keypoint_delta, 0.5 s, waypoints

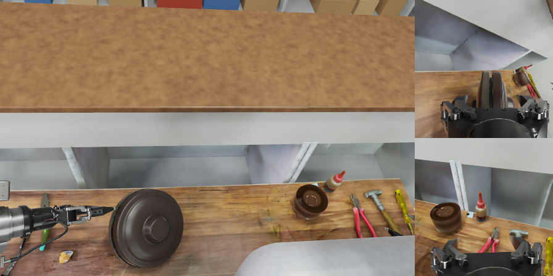R 605 847 356, -40 57 72, 88 2 47, 88. L -179 821 354, 80 45 40, 59 -74 -33, 88. Camera 996, 8 81 58, 100 -10 0

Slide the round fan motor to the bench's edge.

L546528524502496489508498494
